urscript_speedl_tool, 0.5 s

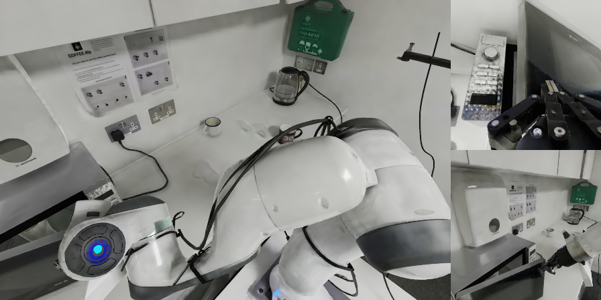R -375 540 238, -59 73 34, -52 -2 -85, 0. Camera 770, 0 67 74, 100 1 0

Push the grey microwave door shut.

speedl(in_tool([-0.059, -0.058, 0.058, 0.02, -0.02, 0.00]), a=5)
rq_move(255)
